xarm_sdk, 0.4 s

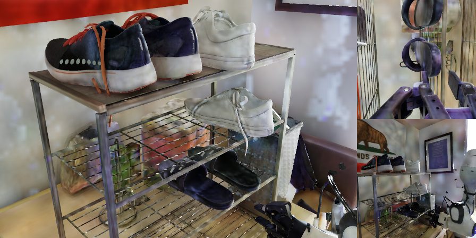R 483 80 265, 97 -19 -13, -14 0 -99, 33. Camera 109 722 837, 66 -63 -40, -69 -72 0
arm.set_servo_cartesian([483.2, 80.3, 264.9, -97.6, -1.6, -100.6])
arm.set_gripper_position(323)

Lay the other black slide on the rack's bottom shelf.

arm.set_servo_cartesian([483.0, 80.6, 269.8, -96.7, -1.2, -100.9])
arm.set_gripper_position(320)
